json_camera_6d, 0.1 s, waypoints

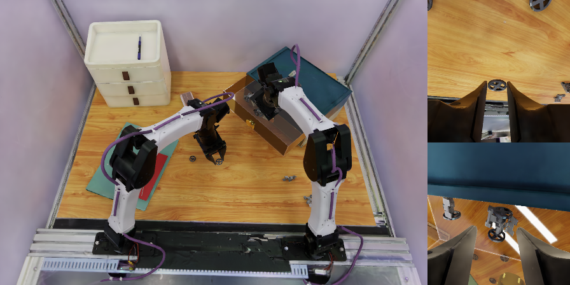R 178 -127 1040, 10 0 100, 62 78 -6, 54. L 13 57 990, 17 50 85, 89 -45 9, 24. Camera 957, -1 -51 -86
{"right": {"position": [0.178, -0.127, 1.040], "rotation": [0.776, -0.626, -0.078, 0.623, 0.780, -0.062], "gripper": 0.054}, "left": {"position": [0.013, 0.057, 0.990], "rotation": [-0.428, -0.742, 0.516, 0.889, -0.450, 0.090], "gripper": 0.024}}

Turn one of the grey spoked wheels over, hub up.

{"right": {"position": [0.178, -0.133, 1.009], "rotation": [0.774, -0.629, -0.074, 0.626, 0.777, -0.058], "gripper": 0.054}, "left": {"position": [0.017, 0.043, 0.973], "rotation": [-0.357, -0.767, 0.532, 0.849, -0.504, -0.157], "gripper": 0.018}}
